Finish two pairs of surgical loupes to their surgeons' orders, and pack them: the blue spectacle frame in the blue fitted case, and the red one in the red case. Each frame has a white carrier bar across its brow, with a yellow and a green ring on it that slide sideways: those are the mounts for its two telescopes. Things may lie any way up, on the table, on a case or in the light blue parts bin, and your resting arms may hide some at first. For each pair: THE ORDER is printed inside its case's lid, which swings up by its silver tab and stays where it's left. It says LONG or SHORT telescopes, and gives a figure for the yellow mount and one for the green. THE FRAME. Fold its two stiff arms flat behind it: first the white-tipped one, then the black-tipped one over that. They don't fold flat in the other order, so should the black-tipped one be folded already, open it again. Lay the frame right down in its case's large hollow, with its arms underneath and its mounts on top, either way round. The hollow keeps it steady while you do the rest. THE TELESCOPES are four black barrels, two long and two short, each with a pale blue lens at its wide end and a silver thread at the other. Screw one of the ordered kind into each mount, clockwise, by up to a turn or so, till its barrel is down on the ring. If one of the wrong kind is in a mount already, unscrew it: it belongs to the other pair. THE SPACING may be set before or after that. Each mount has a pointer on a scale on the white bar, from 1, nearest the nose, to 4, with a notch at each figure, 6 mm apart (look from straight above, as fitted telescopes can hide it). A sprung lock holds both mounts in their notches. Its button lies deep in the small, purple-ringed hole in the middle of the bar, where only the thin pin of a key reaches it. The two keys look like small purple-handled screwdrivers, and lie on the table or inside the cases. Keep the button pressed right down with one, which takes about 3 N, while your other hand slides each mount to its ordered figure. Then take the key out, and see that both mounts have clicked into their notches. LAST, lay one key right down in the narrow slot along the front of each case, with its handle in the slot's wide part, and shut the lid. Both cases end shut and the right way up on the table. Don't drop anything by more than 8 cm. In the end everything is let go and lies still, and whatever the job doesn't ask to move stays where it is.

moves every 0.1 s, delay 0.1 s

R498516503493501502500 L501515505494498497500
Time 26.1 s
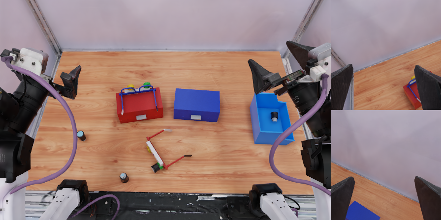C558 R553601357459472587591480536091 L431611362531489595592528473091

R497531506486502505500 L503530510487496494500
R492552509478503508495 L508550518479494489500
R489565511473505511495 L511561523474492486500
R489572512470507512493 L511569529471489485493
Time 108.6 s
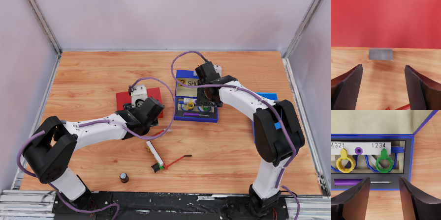C558 R536717397505585552600500491044 L471716382490564576599497515062

L502514510
L499515510499502500494
L499514508499502500494
L499513507499502500495
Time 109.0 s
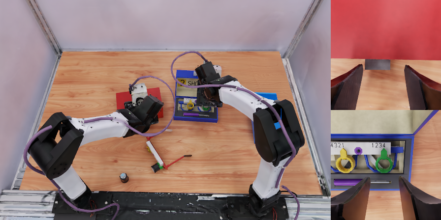C558 R536717396505585552600500491044 L471719386491564577599495515057

L499511505
L496512500498502502500
L493513496496501504500
L490514494496500505500
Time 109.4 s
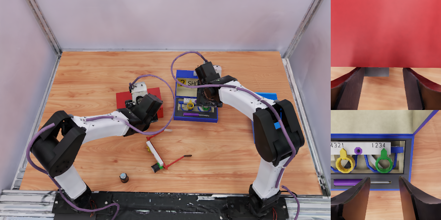C558 R536717396505585552600500491044 L471719388491563577599495515056

L490514494496500505500
L490514494496500505500
L490514494496500505500
L490514494496500505500
L490514494496500505500
L491513494496500505500
L491513494496500504500
L491513494496500504500
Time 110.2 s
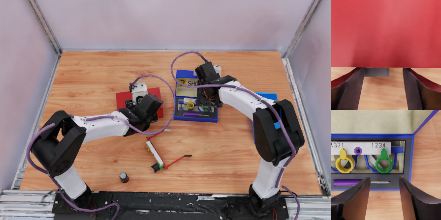C558 R536717396505585552600500491044 L471719388491563577599496514056

L491513494496500504500
L492512495497500503500
L494511497498500502500
L492512496497500503500
L490513494496500503500
L490513494496500503500
L491513494496500503500
L491513494496500503500
L491513494496500503500
L490513494496500503500
L491513494496500503500
L491513494496500503500
L491513494496500503500
L491513494496500503500
L491513494496500503500
L491513494496500503500
L491513494496500503500
L491513494496500503500
L491513494496500503500
L491513494496500503500
L491513494496500503500
L491513494496500503500
L491513494496500503500
L491513494496500503500
L491513494496500503500
L491513494496500503495
L491513494496500503495
L491513494496500503495
L492512494496500502500
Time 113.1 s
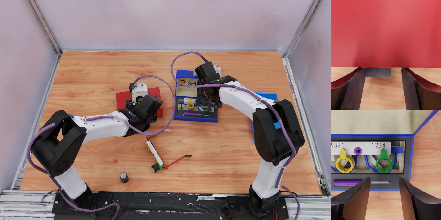C558 R536717396505585552600500491044 L470719388491562578599497514051

L493512494496500502495
L493512494496500501495
L493512495496500501494
L494512495496500501494
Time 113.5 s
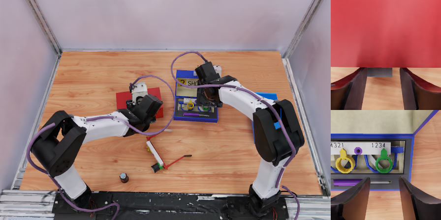C558 R536717396505585552600500491044 L470719388490562578599499514046

L495512494496500500494
L496512494496500500494
L497512494496500500494
L497512494496500499494
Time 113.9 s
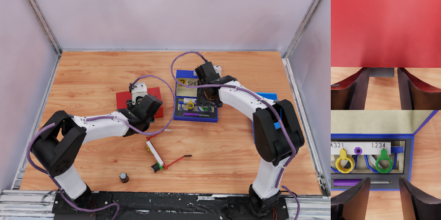C558 R536717396505585552600500491044 L469719388489562578599500515038

L498512494496500499494
L498512494496500499494
L498512494496501499494
L498512494496501499494
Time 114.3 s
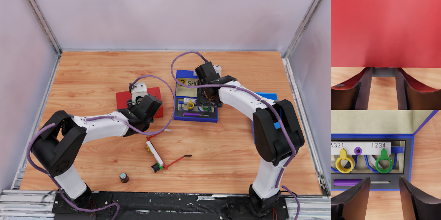C558 R536717396505585552600500491044 L469719388489562578599500515031

L498512494496501499494
L498512494495500499494
L498512493495501499494
L498512493495501499495
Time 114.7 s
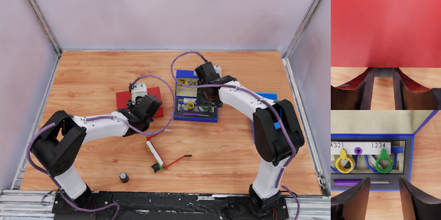C558 R536717396505585552600500491044 L469719388489562578599500515024

L498512493495501499500
L498512493495501499500
L498512493495501499500
L498512493495501499500
L499512493495501499500
L498512493495501499500
L497508491493501500500
L496505489490502500500
L496497491489502500500
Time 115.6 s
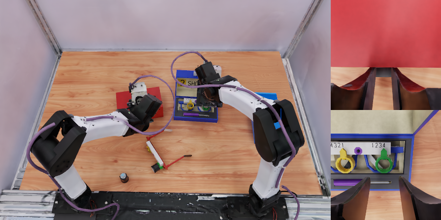C558 R536717396505585552600500491044 L469719388489562578599500515022

L496489493489502500500
L496480497490502500500
L499471502493502499500
L502464509495502497500
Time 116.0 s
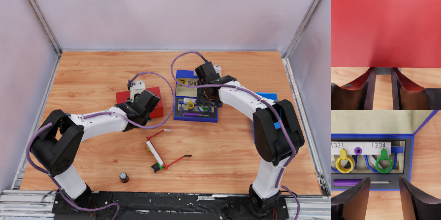C558 R536717396505585552600500491044 L466717388487570570599503515021

L502461513497502497500
L501461518498502497500
L501462521499501497500
L501466524498502497500
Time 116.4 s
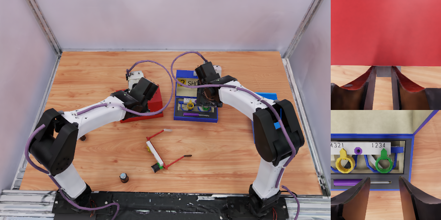C558 R536717396505585552600500491044 L466707393488572568599502515021

L501471524497502497500
L500477525497502498500
L501480524497502498500
L502486518498503498500
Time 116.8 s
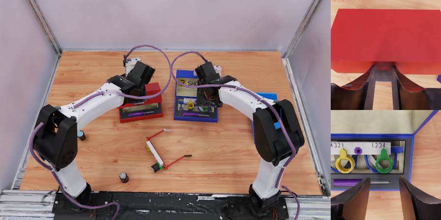C558 R536717396505585552600500491044 L465701400488574566599502516021

L503489515498503498500
L503492512498503498500
L503492512498503498500
L503493512498502497500
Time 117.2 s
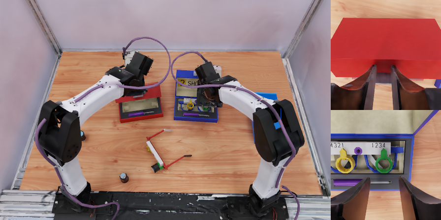C558 R536717396505585552600500491044 L464699405489575565599502515021

L504494509499502497500
L504493510501502498500
L505491511504501498500
L505492509504501498500
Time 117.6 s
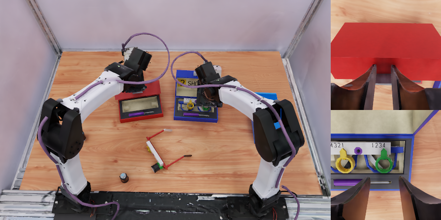C558 R536717396505585552600500491044 L464699407489575565599502515021

L505492509503501498500
L505492508503501498500
L505492508503501498500
L505493508503501498500
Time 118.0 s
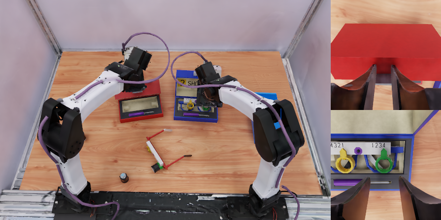C558 R536717396505585552600500491044 L464698407489575565599502515021

L505493507503501498500
L505493507503500497500
L505494505503500497500
L504494504502500498500
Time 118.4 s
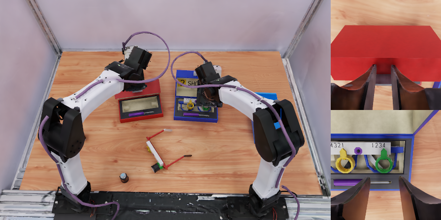C558 R536717396505585552600500491044 L464698408489574566599501515021

L503495502
L502496500
L501498499
L501499498
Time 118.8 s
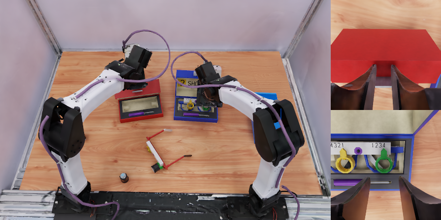C558 R536717396505585552600500491044 L465697409490574567599500515021

L501499498
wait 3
L499500498
L499500498
L499501498
L499501498
hold
hold
L501498499502500499500
L503497500503500499500
L499500502499501499500
L495504505495501500500
L494504513495502500500
L494505520495502500500
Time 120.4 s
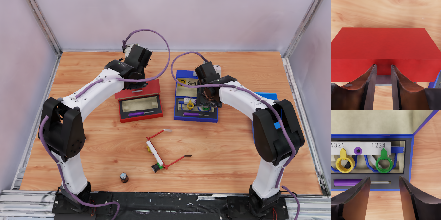C558 R536717396505585552600500491044 L465696410492575566599498515021

L493511523494502501500
L494514524494502502500
L494516521494503503500
L495518518494503502500
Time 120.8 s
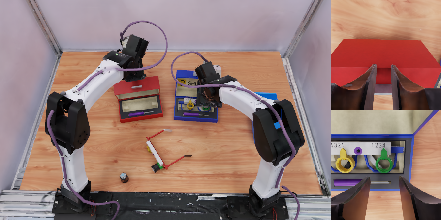C558 R536717396505585552600500491044 L464695419492576565599496516021

L495519514494503502500
L496520512493503503500
L497519508494503503500
L497520506494503503500
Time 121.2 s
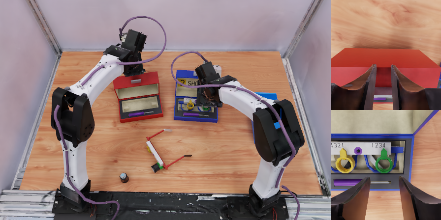C558 R536717396505585552600500491044 L463697425492576564599496517021

L497519503494504503500
L497520504494503503500
L497519503494503503500
L497516504496502503500
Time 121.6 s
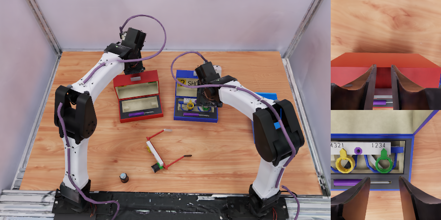C558 R536717396505585552600500491044 L462698428492577564599497516021

L498512505498502503500
L498512503498502502500
L498511502498502502500
L498511501498502502500
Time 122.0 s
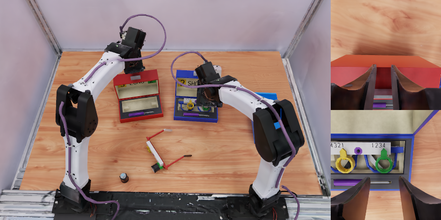C558 R536717396505585552600500491044 L462698428492577564599497516021

L499511501498502502500
L498511501498502502500
L498511501498502502500
L498511501498502502500
L499511501
L499509499
L499508496
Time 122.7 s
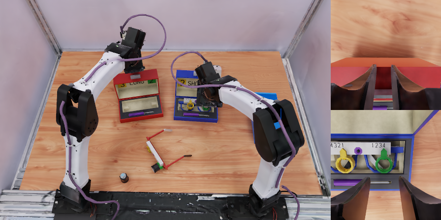C558 R536717396505585552600500491044 L462699430492576565599497515021

L500507495
L500507494497500501500
L500506494
L499506494
L498506495
L498506495
L498506495
L497506492496500502500
L496507490494500502500
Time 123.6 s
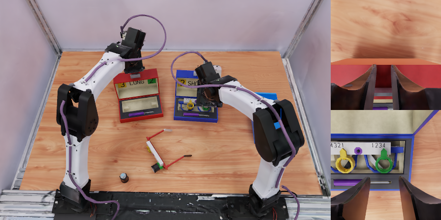C558 R536717396505585552600500491044 L462700430492576564599498515021

L497504492495500502500
L497502494495500502500
L499499499498500501540
L501497503500500500540
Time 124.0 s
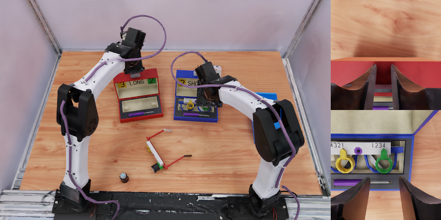C558 R536717396505585552600500491044 L462700429491577563599499515031

L501497503501500499531
L501496503
L501488496499500500500
L502481489498500501500
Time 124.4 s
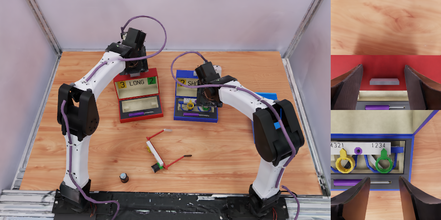C558 R536717396505585552600500491044 L461701428491578561599500515062

L502474482498499502500
L501467479
L505467486503500500500
L508467492506500498500
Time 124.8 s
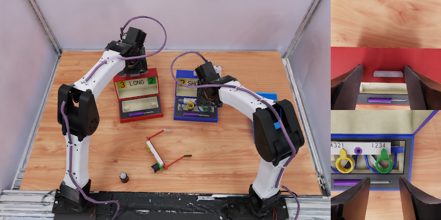C558 R536717396505585552600500491044 L461699424489581557599503515062

L509467499508501497500
L508469503509501496500
L508469504509501496500
L508469504509501496500
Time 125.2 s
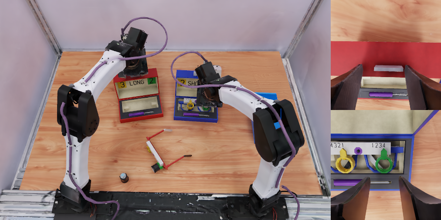C558 R536717396505585552600500491044 L461699423489582556599503515062

L508469504509500496500
L508469504509500496500
L508469504509501496500
L507470505509501496500
L505472507509500496500
L502478509508499497500
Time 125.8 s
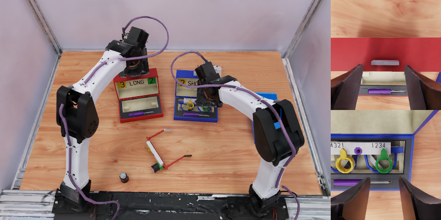C558 R536717396505585552600500491044 L462695422491580559599502514062

L501488510506499498500
L501495510504499499500
L501497508503499499500
L500498507
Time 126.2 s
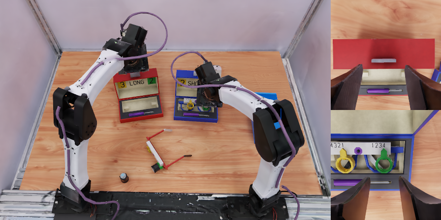C558 R536717396505585552600500491044 L463692423492578562599499514062

L499500505
L499502503
L498504501
L499505500
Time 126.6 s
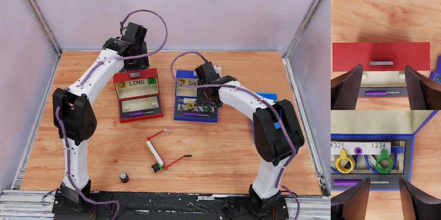C558 R536717396505585552600500491044 L464690424493577563599498514062

L498505500
L499505500
L499505500
L499505500
L499505500
L499504500
L500502500
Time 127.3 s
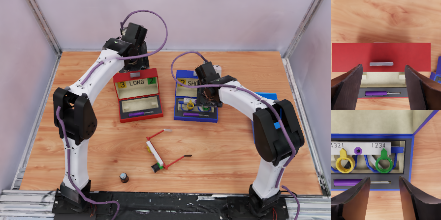C558 R536717396505585552600500491044 L463691424492577563599499514062

hold
hold
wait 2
L500504495503499501500
L500509491506498501500
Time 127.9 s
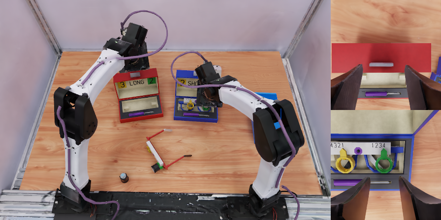C558 R536717396505585552600500491044 L463693424491577563599499515062

L501519480506497502500
L504518471507498501500
L508511481509499498500
L509521485505501497500
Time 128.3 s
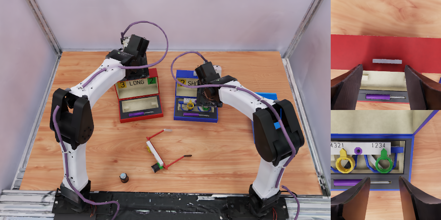C558 R536717396505585552600500491044 L462699418487574566598501517062

L506523498502501497500
L502516507503501497500
L500509509501501497500
L498512506498502499500
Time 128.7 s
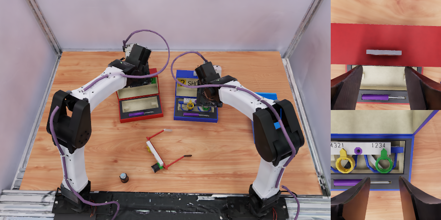C558 R536717396505585552600500491044 L464704418489573567599499517062

L497515505496502500500
L497511508497502500500
L499505511
L500501512499503499500
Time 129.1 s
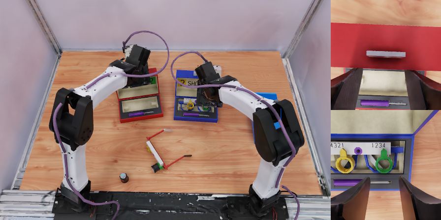C558 R536717396505585552600500491044 L463708421488575565598500518062

L499500508
L499499505500502500500
L498493494499502502500
L497487483498501503500
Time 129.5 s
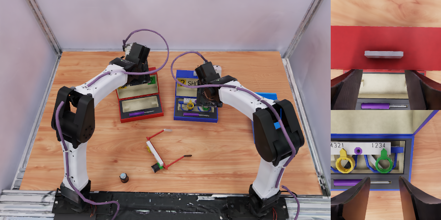C558 R536717396505585552600500491044 L462708421488576564598501518062

L499480477498501503500
L499472473499501503500
L503470480501502501500
L505472487503502498500
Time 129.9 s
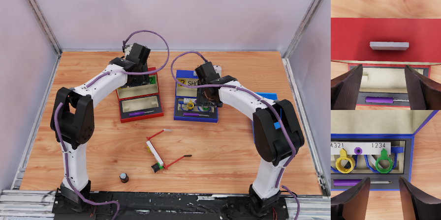C558 R536717396505585552600500491044 L462705417486577563598504517062

L505480495503501497500
L503486497503501497500
L503487497502501498500
L503487497502501498500
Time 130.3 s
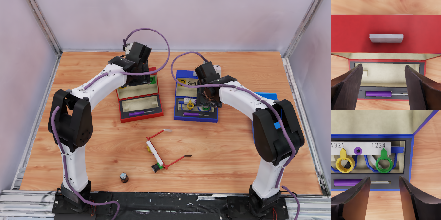C558 R536717396505585552600500491044 L463703417487576564599503517062

L503487497502501498500
L503487497502501498500
L503487497502501498500
L503487497502501498500
L503488497502501498500
L502492497
L502499498
L501504498
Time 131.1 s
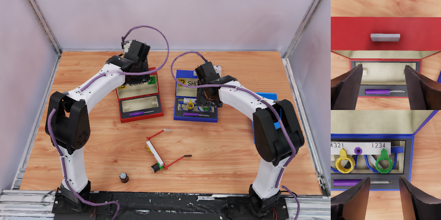C558 R536717396505585552600500491044 L463699416489574566599500517062

L501506499
L500506499
L500506499
L500506499
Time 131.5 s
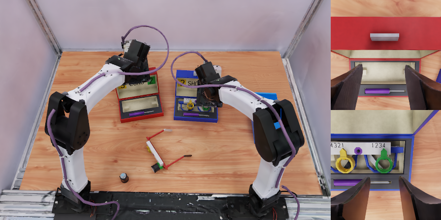C558 R536717396505585552600500491044 L463699416489574566599500516062

L500505499
L499505499
L499505499
L499505499
L499505499
L499505499
L499505499
L499505499
L499505499
L500504499
L500503500
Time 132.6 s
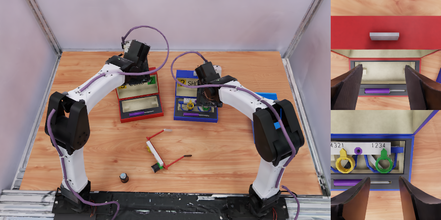C558 R536717396505585552600500491044 L463699416489575566599500516062

L500502500
L500502500
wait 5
R493493494499497500500 L492499492499501500500
R486487489498495500500 L484498485497503501500
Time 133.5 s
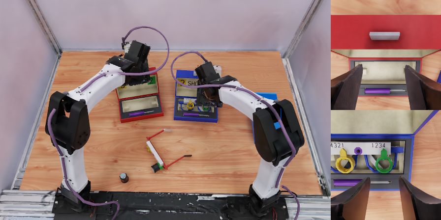C558 R536717396505585552600500491044 L463700416489575565599501516062

R476480481497492500500 L476495474496505501500
R466473476496489500500 L472482469498507500500
R463470475496488501500 L470471470500507499500
R463473471495488501500 L470470469501509498500
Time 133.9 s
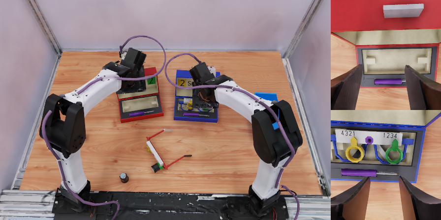C558 R528714392501587549600498500044 L456704406490580559599504512062

R464479468494488501500 L471476468500510499500
R464483465494488500500 L470484464498511500500
R461485464493487500500 L471485464498511500500
R461487465493488500500 L471484464498512499500
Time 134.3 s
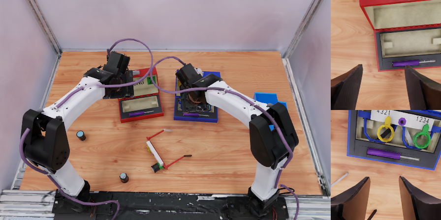C558 R517710384496589544599498513044 L448700396495582558600503506062

R461489466493488500500 L471484464499512499500
R462494465492489499500 L471485463499512499500
R463499464491488498500 L472487462499512499500
R463500464490489497500 L473488462499513499500
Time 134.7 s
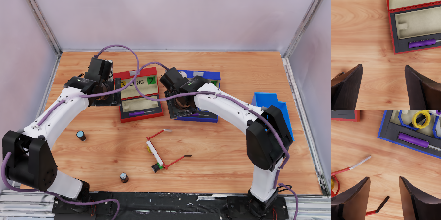C558 R503707374490591539596499527044 L437697384500583556600501498062

R463499464491489497500 L474489462500513499500
R463498464491489497500 L475490463500513499500
R465498463491488497500 L476490463500513499500
R468503464491489497500 L481492469500512500500
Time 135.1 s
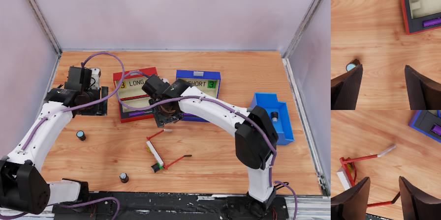C558 R491706366486594532592500539044 L428694373505583555600500491062

R473507468492491496500 L487494475500511500500
R479510472493492496500 L492496481500511500500
R483510476494494496500 L495497486500509499500
R486507480495495497500 L495496489501507499500
